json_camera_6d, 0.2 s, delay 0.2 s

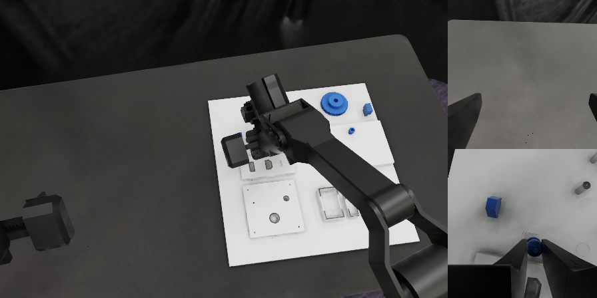R 82 -14 790, -12 4 99, 95 -29 12, 9. L -292 78 500, -17 -37 91, 97 -20 10, 86. Camera 757, -1 -42 -91
{"right": {"position": [0.082, -0.014, 0.790], "rotation": [-0.295, -0.956, 0.008, 0.949, -0.292, 0.124], "gripper": 0.009}, "left": {"position": [-0.292, 0.078, 0.500], "rotation": [-0.146, -0.907, -0.396, 0.974, -0.202, 0.103], "gripper": 0.086}}

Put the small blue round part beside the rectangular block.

{"right": {"position": [0.082, -0.011, 0.793], "rotation": [-0.303, -0.953, -0.004, 0.945, -0.301, 0.127], "gripper": 0.003}, "left": {"position": [-0.292, 0.078, 0.500], "rotation": [-0.146, -0.906, -0.397, 0.974, -0.202, 0.103], "gripper": 0.086}}
